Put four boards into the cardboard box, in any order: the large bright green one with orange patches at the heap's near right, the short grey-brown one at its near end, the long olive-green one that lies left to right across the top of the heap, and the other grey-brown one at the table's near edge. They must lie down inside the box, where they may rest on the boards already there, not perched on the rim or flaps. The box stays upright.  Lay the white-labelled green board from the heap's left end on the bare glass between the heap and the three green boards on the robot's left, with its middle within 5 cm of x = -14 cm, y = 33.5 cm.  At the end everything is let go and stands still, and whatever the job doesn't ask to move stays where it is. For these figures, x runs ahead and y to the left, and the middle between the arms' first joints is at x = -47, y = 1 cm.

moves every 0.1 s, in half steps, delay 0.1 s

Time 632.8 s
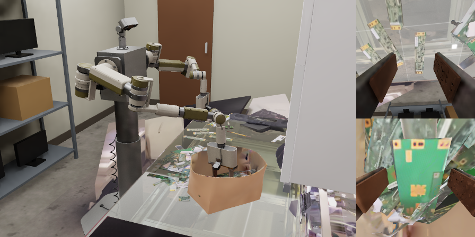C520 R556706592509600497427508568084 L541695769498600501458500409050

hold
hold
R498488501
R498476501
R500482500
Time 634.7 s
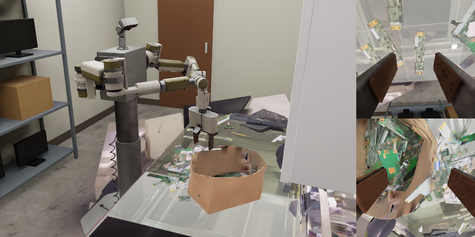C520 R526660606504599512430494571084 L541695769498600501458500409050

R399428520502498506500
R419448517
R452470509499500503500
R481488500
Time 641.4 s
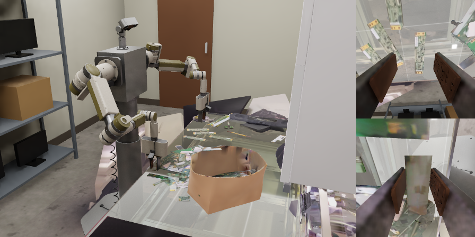C520 R471726659500600501408499540031 L541695769498600501458500409050

R523482498
R522482496501500497490
R525480497
R516488498
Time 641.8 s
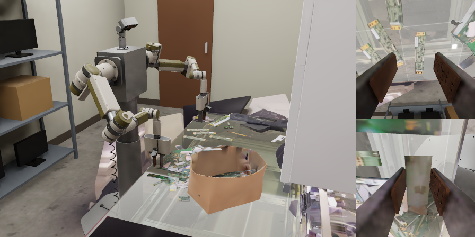C520 R475722658501600502408500540031 L541695769498600501458500409050

R506496500
hold
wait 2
R505496485497500499490
R522488449492498503490
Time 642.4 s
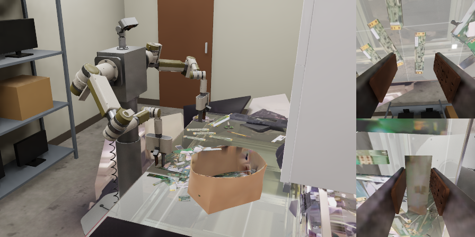C520 R477721658502600501408501540031 L541695769498600501458500409050

R540472405488496507490
R562448365483496506490
R569420343484496508490
R572392334488498509490
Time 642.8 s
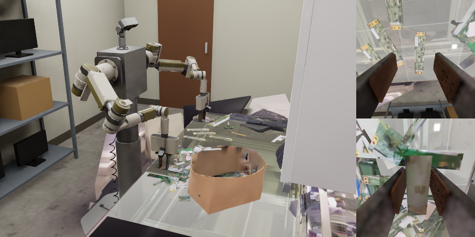C520 R485713637496600493407499536031 L541695769498600501458500409050

R568366341496500508490
R558346360503500503490
R546336381510500498490
R534340407513500495490
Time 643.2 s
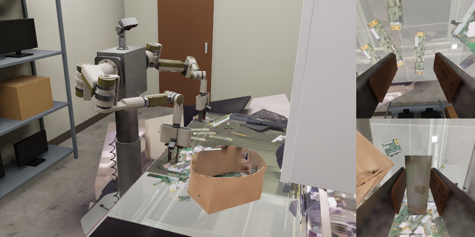C520 R497685606491599492406494533031 L541695769498600501458500409050

R524358432514500493490
R514388457514498493490
R508430476509498495490
R503472490
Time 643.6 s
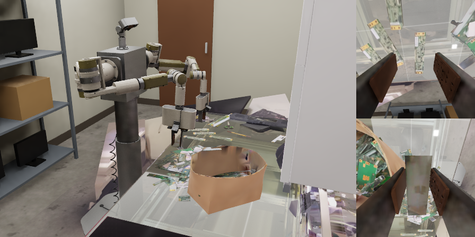C520 R502659594495600502405494531031 L541695769498600501458500409050

R501496497
hold
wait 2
R507502502
R530512500501494497490
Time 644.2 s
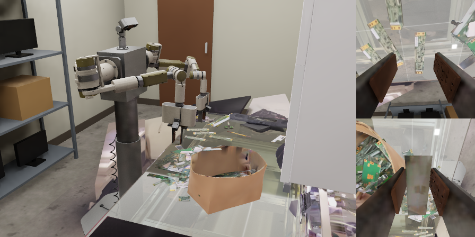C520 R502657593495600502405495531031 L541695769498600501458500409050

R560526495503486497490
R583540495502482495490
R601554497502478493490
R611566496502474493490
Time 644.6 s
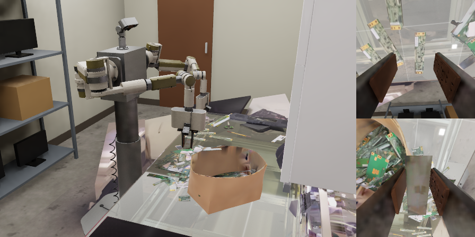C520 R516663592499600504402498520031 L541695769498600501458500409050

R614578497499470492490
R611588500497468492490
R603594503495468493490
R591596503494470494490
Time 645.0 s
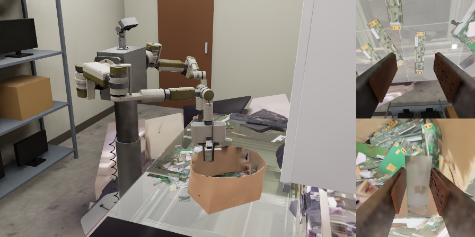C520 R543681590505600502400505494031 L541695769498600501458500409050

R574592505492472496490
R558586507493474498490
R544572510493476498490
R528554507495482498490
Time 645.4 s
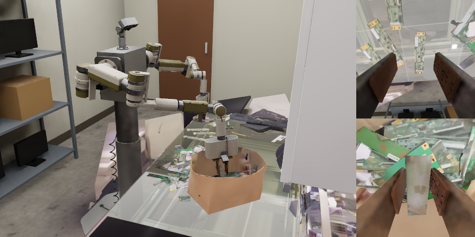C520 R556699590508600498404507474031 L541695769498600501458500409050

R515532505497490499490
R505514502
hold
hold
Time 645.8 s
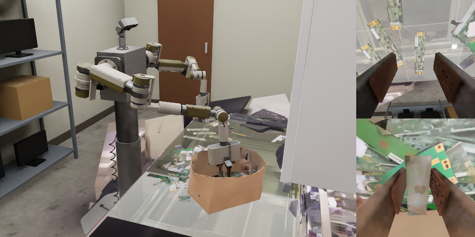C520 R558703591509600497405507470031 L541695769498600501458500409050

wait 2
R500504500
R500506500
R500508500
R500508500
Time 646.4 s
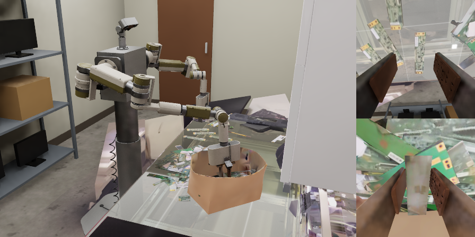C520 R558704591509600497405507470031 L541695769498600501458500409050

R500508500
R500504500500500500516
R498500501500500500516
R500500500500500500507
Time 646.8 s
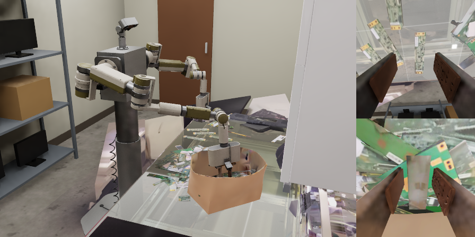C520 R559705591509600497405507470046 L541695769498600501458500409050

hold
hold
hold
R498488501
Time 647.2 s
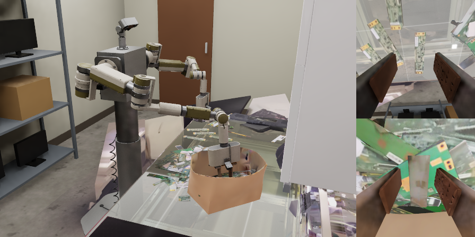C520 R559705591509600497405507470046 L541695769498600501458500409050

R498476501
R500482500
R499494498
hold
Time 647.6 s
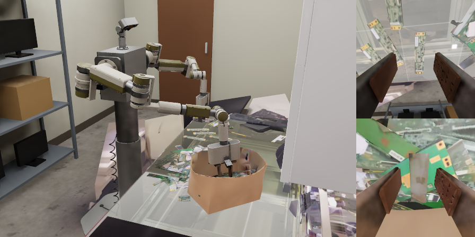C520 R558702592509600498405508469046 L541695769498600501458500409050

hold
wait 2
R499478503
R495426508
R484366514502502499500
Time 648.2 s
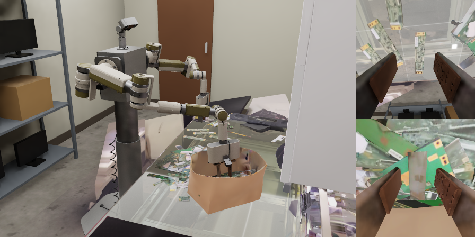C520 R557699592508600497405507470046 L541695769498600501458500409050

R465330515
R449326512
R446354509497498499500
R461408504
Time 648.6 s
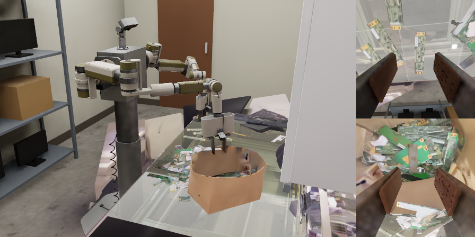C520 R549667596508600498405507470046 L541695769498600501458500409050

R485462499
R497492499
hold
hold
